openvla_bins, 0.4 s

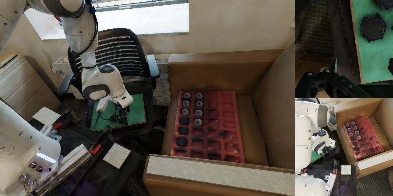R -111 112 967, 17 69 70, 7 -72 69, 85. Camera 545, -19 -68 -71

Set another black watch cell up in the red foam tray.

94 117 140 128 125 125 246
